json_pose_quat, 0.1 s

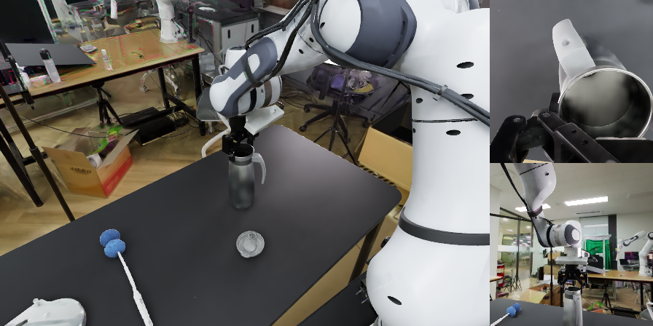R 635 -85 214, 0 0 -100, -24 97 0, 81. Camera -10 342 803, 64 -44 -63, -56 -83 0
{"arm": {"position": [0.635, -0.085, 0.214], "rotation": [0.001, -0.123, 0.992, 0.000], "gripper": 0.081}}

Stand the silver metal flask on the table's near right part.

{"arm": {"position": [0.623, -0.105, 0.252], "rotation": [0.001, -0.150, 0.989, 0.001], "gripper": 0.040}}
